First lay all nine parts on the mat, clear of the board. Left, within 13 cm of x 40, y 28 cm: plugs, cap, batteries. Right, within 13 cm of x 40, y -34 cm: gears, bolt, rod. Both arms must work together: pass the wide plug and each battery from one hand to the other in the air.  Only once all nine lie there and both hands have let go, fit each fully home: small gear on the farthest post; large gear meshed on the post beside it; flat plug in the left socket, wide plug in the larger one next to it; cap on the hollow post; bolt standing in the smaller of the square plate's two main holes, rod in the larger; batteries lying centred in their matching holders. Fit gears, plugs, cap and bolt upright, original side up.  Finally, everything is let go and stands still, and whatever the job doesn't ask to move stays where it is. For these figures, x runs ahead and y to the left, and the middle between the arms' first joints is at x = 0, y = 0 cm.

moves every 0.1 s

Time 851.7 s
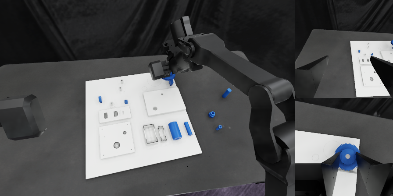C558 R524616354483587547594500534030 L436566285488564576598498517086

R527503496500505500500
R539506492500507500500
R547508488500509500500
R552509482500510500500
R553511478500510500500
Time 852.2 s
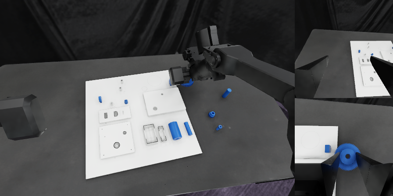C558 R546619348489587549598500521030 L436566285488564576598498517086

R551512474500510500500
R545513473500509500500
R537511474499508500500
R528509478499506500500
R517506485500504500500
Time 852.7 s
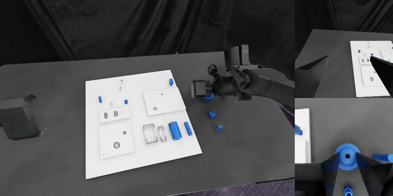C558 R565623336496587550600500507030 L436566285488564576598498517086

R506502494
hold
hold
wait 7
R500506500
R500513500
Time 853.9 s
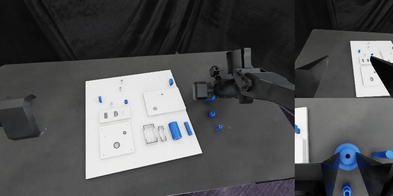C558 R566624336496586550600500507030 L436566285488564576598498517086

R500512499
R500509500
R500508500
R499507500
R499505500
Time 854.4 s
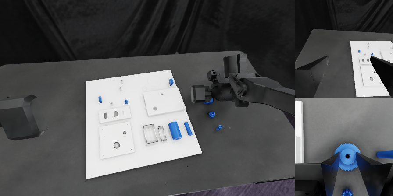C558 R566629336496586550600500507030 L436566285488564576598498517086

R500502500500500500514
R499501500500500500514
R500502499500500500509
hold
hold
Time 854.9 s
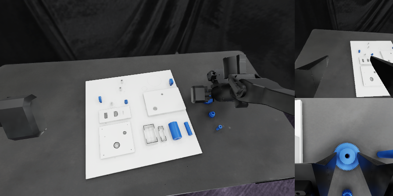C558 R566629336497586551600500507042 L436566285488564576598498517086

hold
hold
R499494500
R500489499
R485479490501499500509
R469473481502497499509
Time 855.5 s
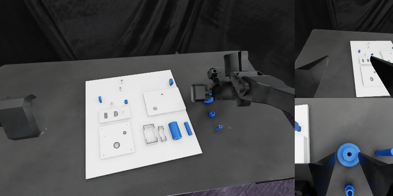C558 R564625334496586551600500507046 L436566285488564576598498517086

R476482486502497499500
R492494495
R502500500
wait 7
L501501502
L503503507498501500500
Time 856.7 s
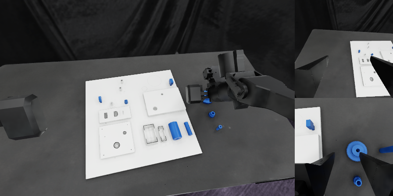C558 R558620331496585552600499509051 L436566285488564576599498517086

L507505515495503499500
L511509523493505499500
L515513530492506499500
L519519535490507500500
L524524539488508500500
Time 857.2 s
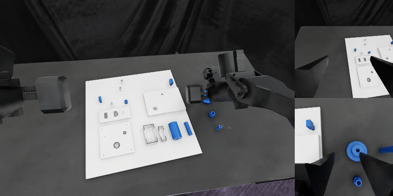C558 R558620331496585552600499509051 L442571297495573569600498509086

L528529541488508500500
L533536541487509500500
L537542539486509500500
L539546536486510501500
L541550530487510502500
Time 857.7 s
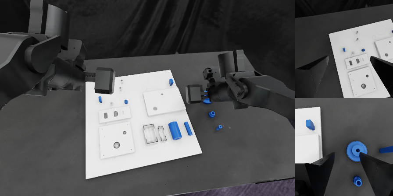C558 R558620331496585552600499509051 L461594318505588547600499492086

L540552525487509502500
L539551520488508502500
L536548514489508502500
L532544509491507502500
L526537506493505502500
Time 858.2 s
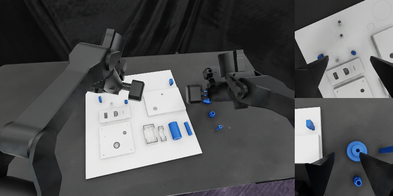C558 R558620331496585552600499509051 L479618326507596529598500478086

L519528503495504501500
L511516502497502501500
L504507500
hold
hold
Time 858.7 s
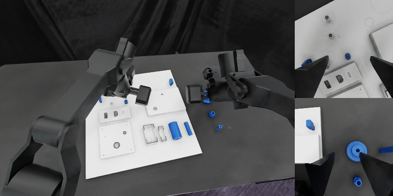C558 R558620331496585552600499509051 L484624326506597525597500475086

hold
hold
L499505500500500500460
L499511501500500499460
L500514500500500499460
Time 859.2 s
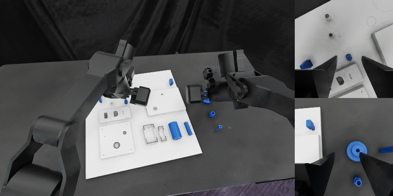C558 R558620331496585552600499509051 L483627326506597525597500476039

L500511500500500500481
L500509499
L499505500
L500506500
L500502500500500500478
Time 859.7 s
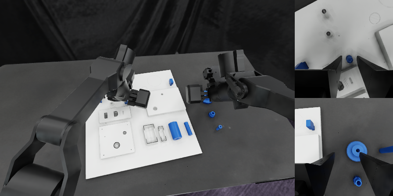C558 R558620331496585552600499509051 L483630326506597525597500476024

L500501500500499500477
L500501500500500499490
hold
hold
hold
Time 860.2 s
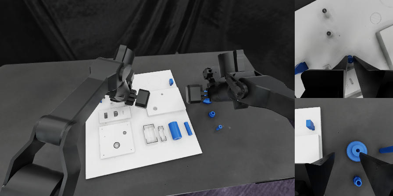C558 R558620331496585552600499509051 L483630326506597525597500476010

L501494500
L500489499
L487482500500497500500
L475478500500494500500
L468476500501493500500
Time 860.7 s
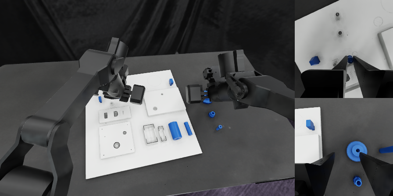C558 R558620331496585552600499509051 L479625326506597525598500479010

L470476500501494500500
L483486500500497500500
L495494501
hold
hold
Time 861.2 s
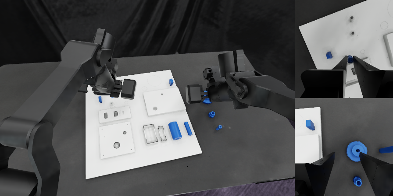C558 R558620331496585552600499509051 L471619326504597525599500485010

hold
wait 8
L489502500500497500500
L463506498500492500500
L431512492500485500500
L411516483500481500500
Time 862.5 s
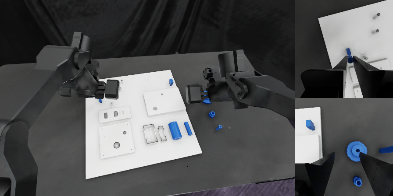C558 R558620331496585552600499509051 L457621325502597526600499495010

L410518474500480500500
L425516471501482500500
L452511477500488500500
L481504489500495500500
L497500498
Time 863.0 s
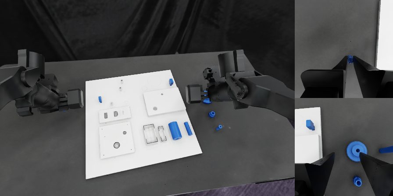C558 R558620331496585552600499509051 L427627315495596526598500520010

hold
hold
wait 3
L500506500
L501512500498500500500
L501512499
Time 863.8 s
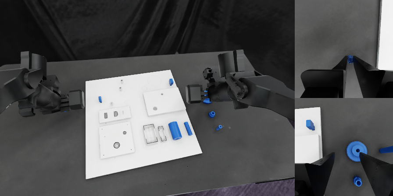C558 R558620331496585552600499509051 L427629315495597525598500520010

L500509500
L500508500
L500507500
L500505499
L500502499500500500522
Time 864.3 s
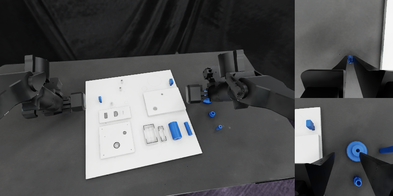C558 R558620331496585552600499509051 L427632315495597525598500520014

L501501500500500500522
L500502500499500500513
hold
hold
hold
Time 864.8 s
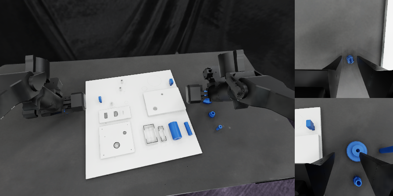C558 R558620331496585552600499509051 L427632315495597524598500520031

hold
L500490499
L500479500
L513471508
L526469516501498500500
L520481512
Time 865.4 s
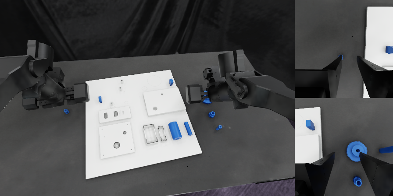C558 R558620331496585552600499509051 L433622318495597525598500520031

L506494504
L498501500
hold
hold
hold
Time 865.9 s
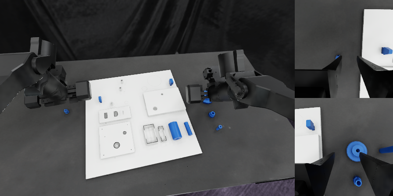C558 R558620331496585552600499509051 L434621319495597524598500521031

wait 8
L514501507
L547502521500498500500
L575503529501496499500
L568504522501496499500
L532502509
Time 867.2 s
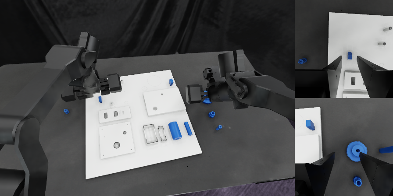C558 R558620331496585552600499509051 L458622327494597525597499525031

L505501502
L498500500
hold
hold
hold
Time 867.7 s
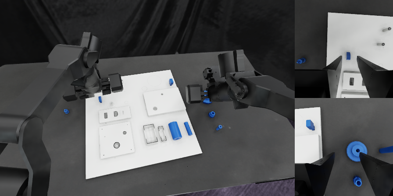C558 R558620331496585552600499509051 L458623328494597525597499526031

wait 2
L500506500500502500500
L501512500500505500500
L500512500500504500500
L500509500
L500508500
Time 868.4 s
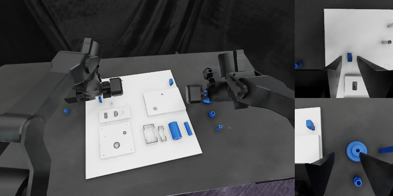C558 R558620331496585552600499509051 L457627327495597525598500521031

L500507500
L500504501
L500502500500500500470
L500501500500500500470
L500501500500500500484
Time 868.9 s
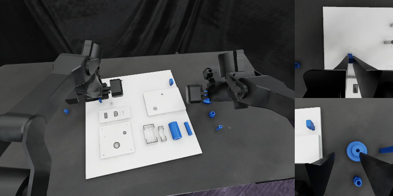C558 R558620331496585552600499509051 L457629327495597525598500521007

L500500500500500500494
L500501500500500500494
L500501500500500500494
L500494500
L500488499
L484478497
L468472495500498500494
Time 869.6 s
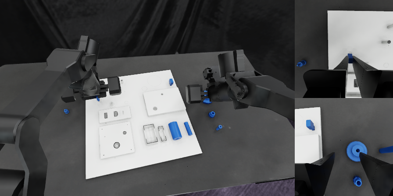C558 R558620331496585552600499509051 L454623327495597525598500521006

L475480497
L492492499
L502500500
hold
hold
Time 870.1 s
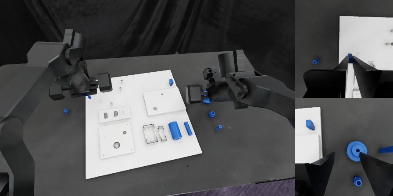C558 R558620331496585552600499509051 L449620326494597525597500523006

hold
hold
L488501498
L457505490500497500494
L425510477500494500494
L410512465500493501494
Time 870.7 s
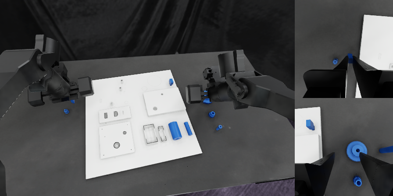C558 R558620331496585552600499509051 L429622320493597524596500528006

L420511460501494501494
L449508469501496500494
L479504486
L496501497
hold
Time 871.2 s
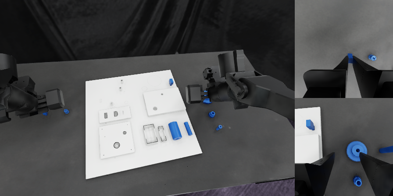C558 R558620331496585552600499509051 L412625310492596525595500532006

hold
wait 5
L500505500
L500511501
L500511500
L500509500
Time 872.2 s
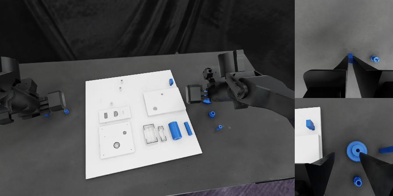C558 R558620331496585552600499509051 L412628310492596525595499532006

L501508500
L500507500
L501506500
L500503500499500500522
L500501500500500500522
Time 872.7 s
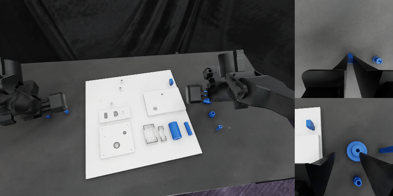C558 R558620331496585552600499509051 L412630310492596525595499532019

L500500500500500501519
hold
hold
hold
hold
L500491500
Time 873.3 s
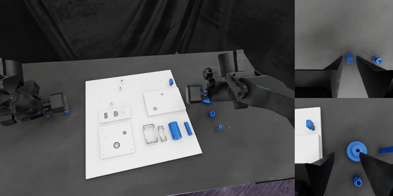C558 R558620331496585552600499509051 L412630310492596525595500532028

L500482500
L512474502503508501528
L525471504506515502528
L520483502504512502515
L507495500501504500500
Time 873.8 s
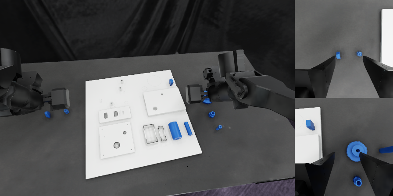C558 R558620331496585552600499509051 L418620312494595531598500519056

hold
hold
hold
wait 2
R494500496
R478499483502498500500
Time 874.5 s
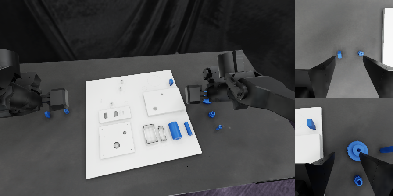C558 R556620329496585553599499510051 L418620311494595531598500520056

R460498467505496500500
R449498452507495500500
R449500442507494501500
R456501438508494503500
R467503442508495504500
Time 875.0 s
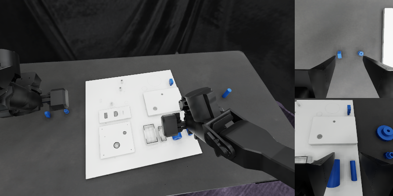C558 R535619307489579561598499519051 L418620311494595531598500520056

R478505452506496503500
R488504470504497502500
R496502488
R500501498
hold
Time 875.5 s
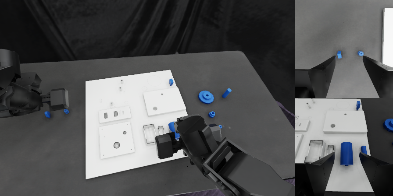C558 R529620293484574565597501523051 L418620311494595531598500520056

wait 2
R500506500
R501512500
R501511500
R500511500
R500513500
